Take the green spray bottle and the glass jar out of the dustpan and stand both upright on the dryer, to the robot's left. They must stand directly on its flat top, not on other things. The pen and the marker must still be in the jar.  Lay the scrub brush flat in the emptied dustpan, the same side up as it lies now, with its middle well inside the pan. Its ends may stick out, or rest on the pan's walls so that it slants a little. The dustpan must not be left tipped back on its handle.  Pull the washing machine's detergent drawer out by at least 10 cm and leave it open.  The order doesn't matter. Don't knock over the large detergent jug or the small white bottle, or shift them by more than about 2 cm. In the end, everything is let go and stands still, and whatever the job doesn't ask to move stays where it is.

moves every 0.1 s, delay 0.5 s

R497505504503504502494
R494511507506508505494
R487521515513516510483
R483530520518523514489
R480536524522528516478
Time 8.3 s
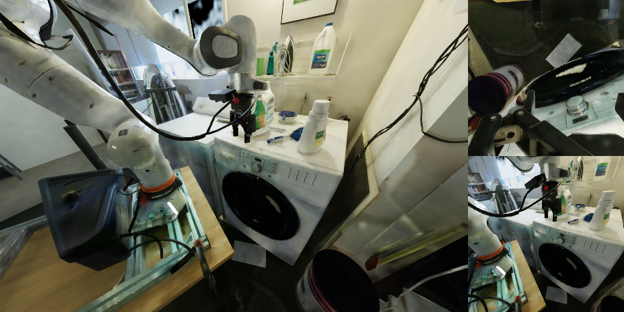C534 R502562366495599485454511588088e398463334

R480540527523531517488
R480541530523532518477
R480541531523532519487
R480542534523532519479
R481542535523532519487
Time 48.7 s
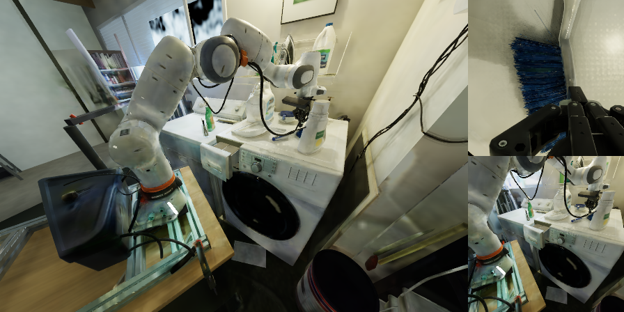C534 R593579438512599507457499590007e480494376

R478523488499502504500
R487530494
R494532498
R499530501
R501528503
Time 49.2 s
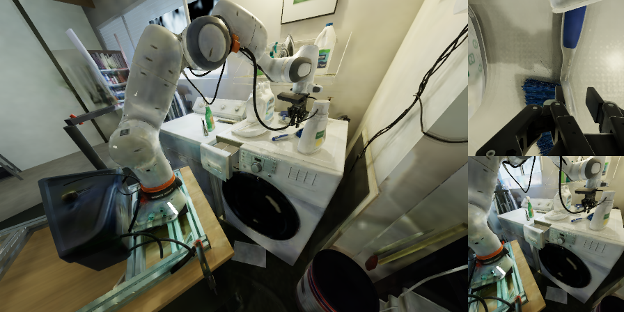C534 R579576429502600500462500592032e475487373

R502520503
R502512503
R502506503
R501503503
R501503503
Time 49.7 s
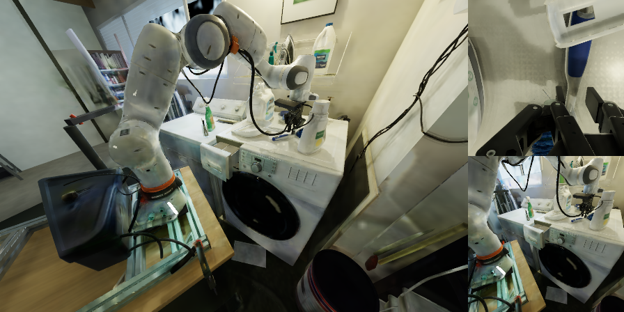C534 R576585427498600498462501593031e475486373

R500503502
R498503501501500499469
R498502501501500500469
R498500501501500500472
R498498501500500500482
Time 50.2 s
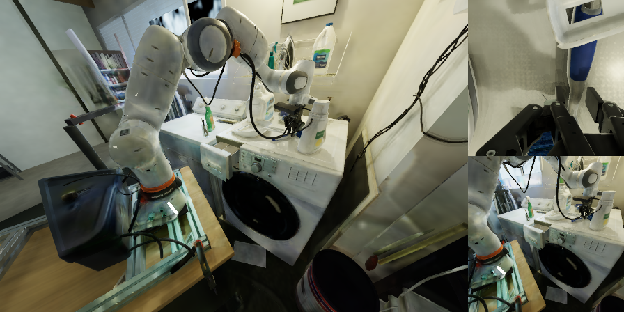C534 R577588428499600499462501593031e476487373

R498498501500500500488
R498498500500500500488
R498498500500500500488
R499498500
R499498500
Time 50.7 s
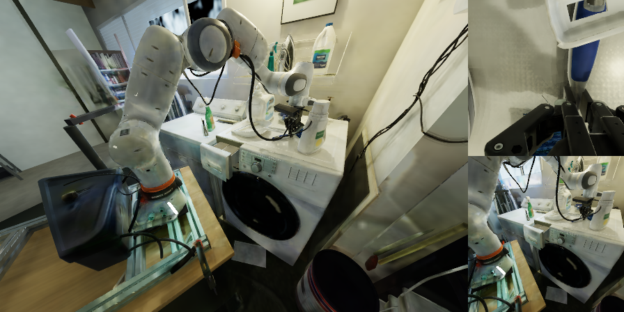C534 R577590428500600500462500593012e476487373

hold
hold
hold
hold
hold
hold
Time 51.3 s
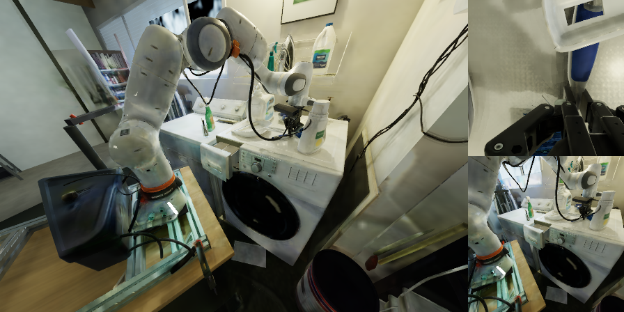C534 R576589428500600499462501593012e475487373

hold
R507493504502500498490
R514486507503500496490
R528484514504500493490
R539485520504500492490
R545488524504500492490
R548493525504500493490
R544497523503499494490
R540498520502500496490
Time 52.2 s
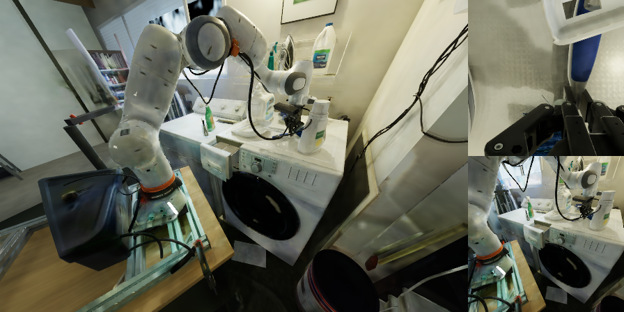C534 R579586429503600502463500593012e475487373

R530486515
R522474510
R510458503499500502490
R502447499498500504490
R490448493497499506490
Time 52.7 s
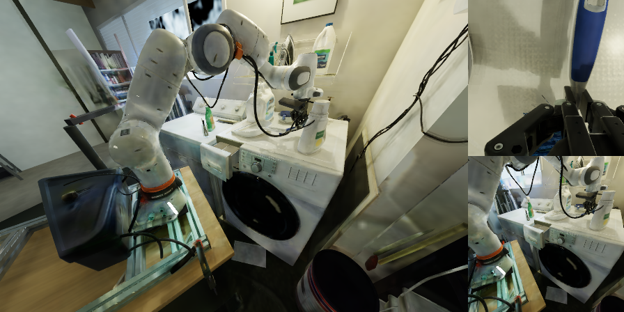C534 R590580436512599506463499593012e478490375

R480451489496498507490
R459468481496495507490
R441483474496492507490
R422497466495490507490
R407505460495488508490
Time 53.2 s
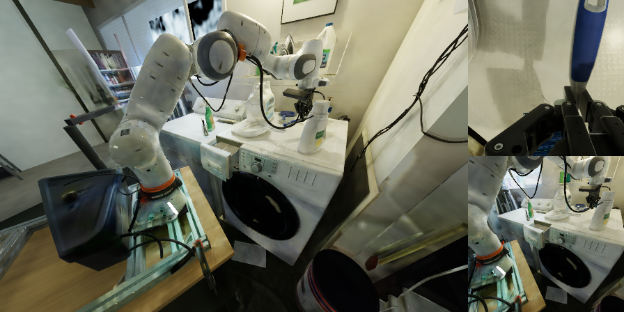C534 R594568438513599507463499593012e479492376

R398507461496486507490
R394507463496484506490
R392508473496479505490
R392508484496475504490
R396509502496469504490
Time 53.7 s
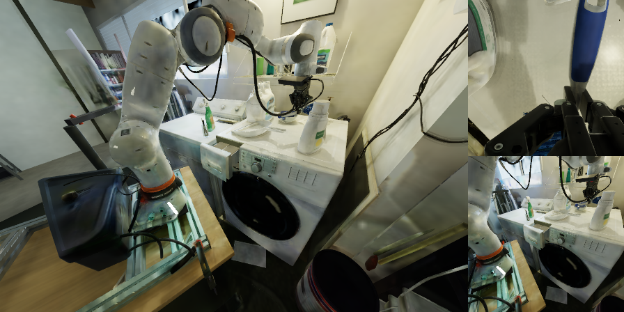C534 R576558430504600502457500590012e468480371

R402509517495465503490
R416508526495464502490
R430507529496465501490
R451505523496472500490
R468503516497477499490
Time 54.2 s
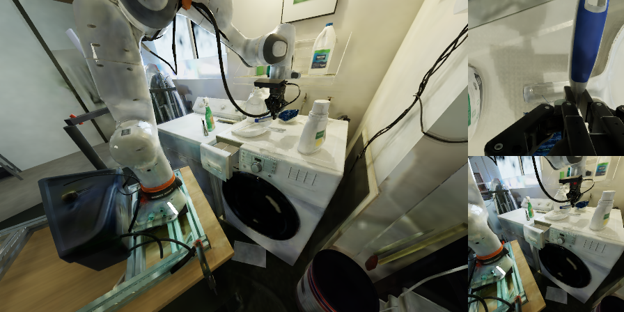C534 R543560423496600496440500580012e448466362

R488500507498485498490
R500498501498490498490
R507496499499494498490
R509496499499495497490
R509496499499495497490
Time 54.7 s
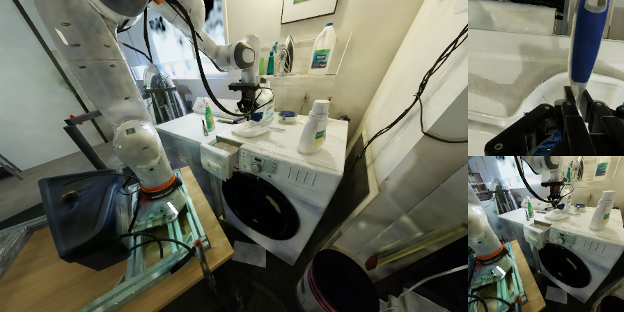C534 R511564433493599490415499552012e434461359

R509496499499496497490
R508496499499497498490
R506497500
R504498501
R503498503
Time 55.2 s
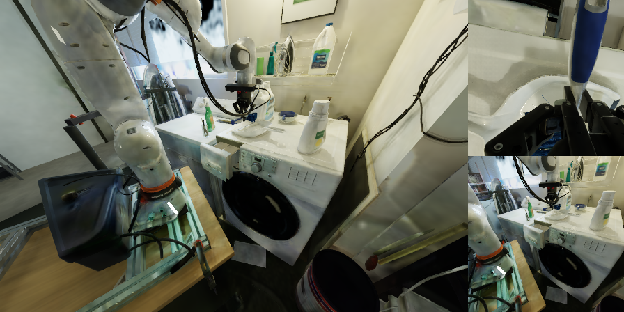C534 R508564434493599489411499546012e432461359

R502499503
R501499503
hold
hold
hold
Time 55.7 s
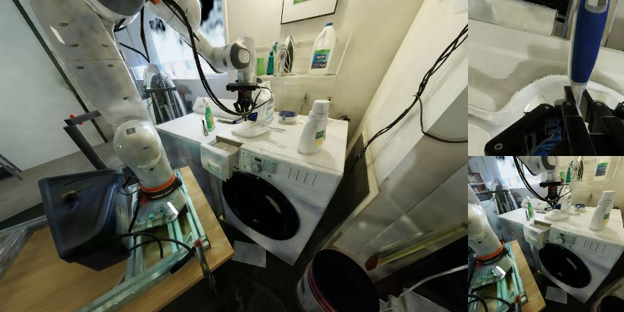C534 R509563433496599488410501543012e432461359

R500502500
hold
hold
hold
hold
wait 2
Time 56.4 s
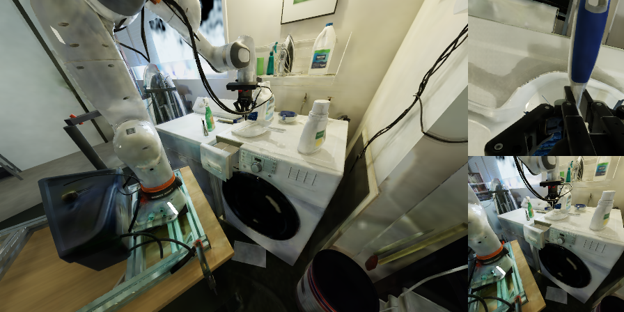C534 R510563434496599488410502543012e432461359

hold
R501508505
R503516512
R505529516
R506540519
R506540516
R505535512
R504526508
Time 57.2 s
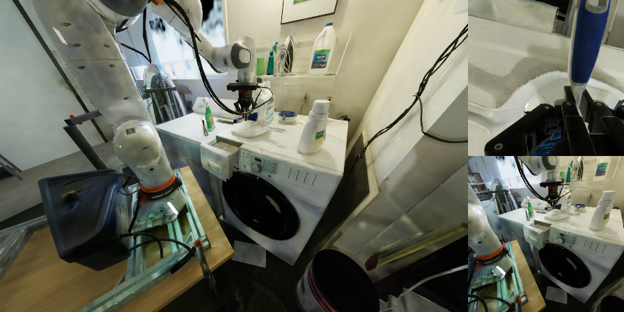C534 R510564434495599488410501543012e434461360

R503519506
R501511504501501497490
R500508503
R499506503
R499506503
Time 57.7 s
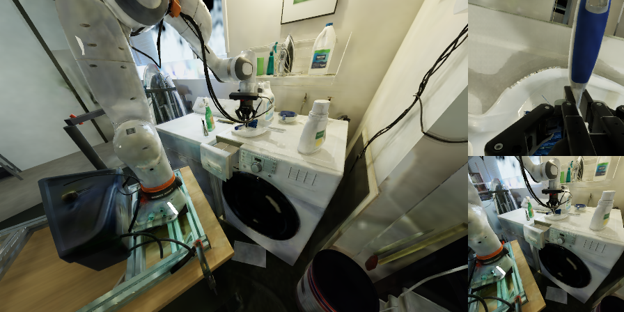C534 R511577438493599487410500543012e440464364

R499506503
R499506503
R498505502
R498504501
R498502499
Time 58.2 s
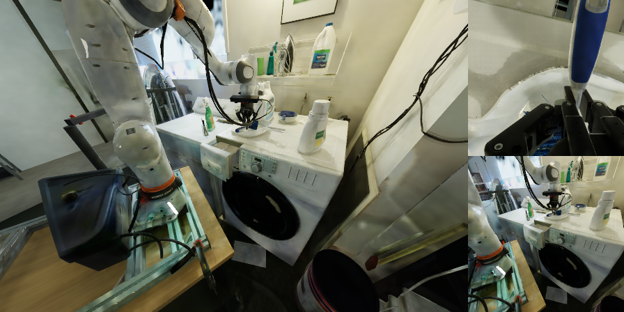C534 R512578438494599487410500543012e442464365

hold
R499499498
R500499498
R500498498
R500498498
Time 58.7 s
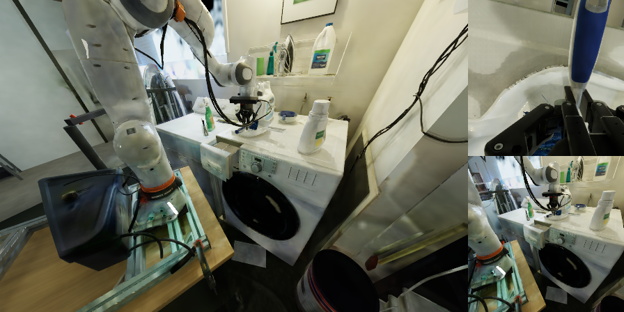C534 R512580439495599487410501543012e442464366

R499498498
R499498498
R499498498
R500498499
R500498499
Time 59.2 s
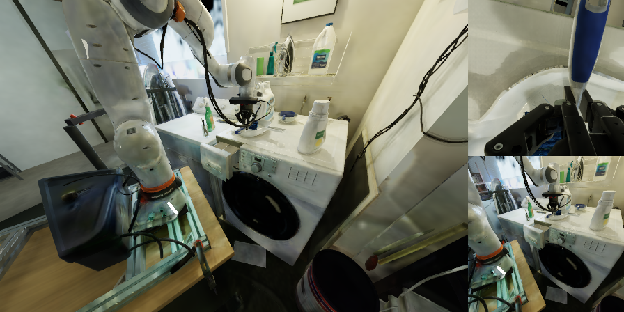C534 R511580439496599487410502544012e441464366

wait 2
R500498500500499500518
R500498500500499500518
R500498500500499501518
R500498500500499501509
R499488499
R499478499
R498455499
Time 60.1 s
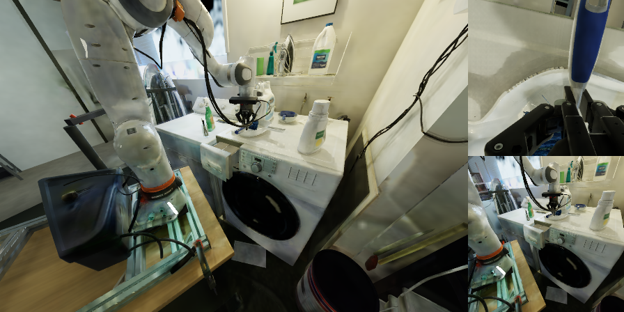C534 R512579439496599488410502544021e441464365

R498436500
R492422496500500502513
R486416492501501502513
R481424488501501503523
R478434485502500503514
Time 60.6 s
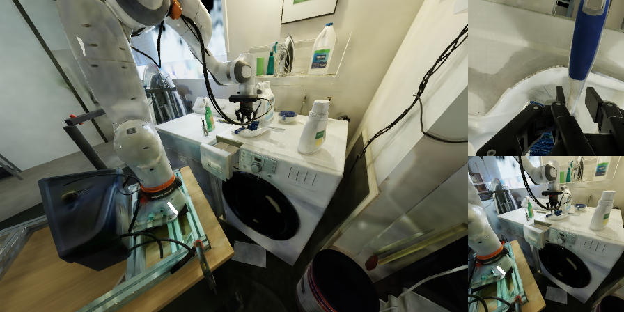C534 R512576439497599488410503543030e439463364

R481452488502500504517
R484466491501500504510
R490483497501500504505
R494494502501500504500
R497500505501500504500
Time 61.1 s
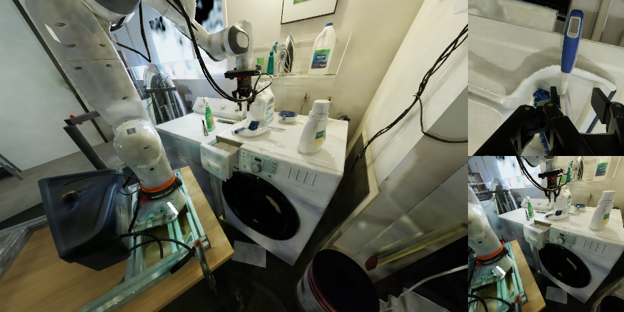C534 R509548435499599487410505543047e430460357

R498502506501500504500
R498502506501500504500
R498502506501500504500
R499502505501500504500
R501502505
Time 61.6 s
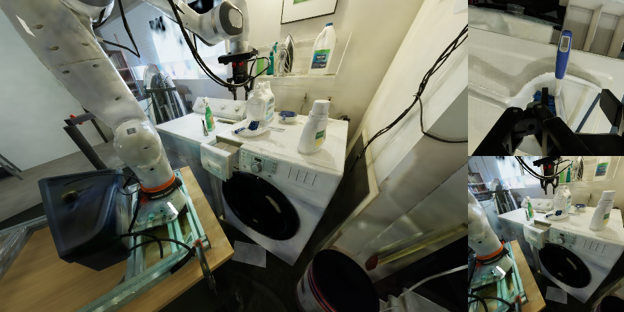C534 R505536430499599487410505543061e423459353

R502501504
R502500502
hold
hold
hold
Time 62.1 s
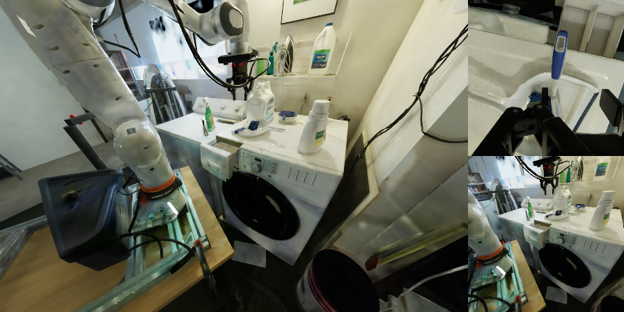C534 R504537431496599488410502543061e423459353

hold
hold
hold
hold
hold
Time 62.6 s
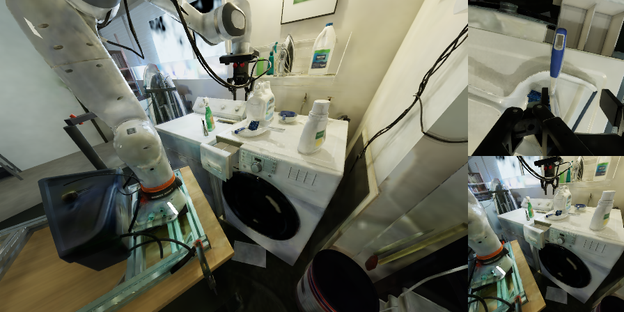C534 R505537432495599488410501543061e425459354

hold
hold
hold
hold
hold
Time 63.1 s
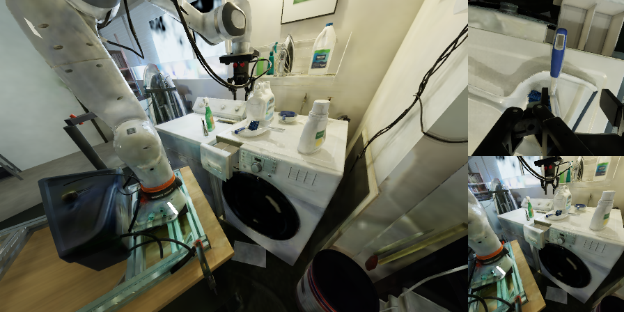C534 R505537432495599488410501543061e425459354

hold
hold
hold
hold
hold
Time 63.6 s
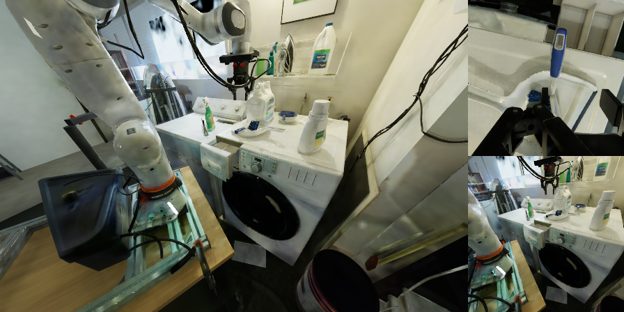C534 R505537432495599488410501543061e425459354

done
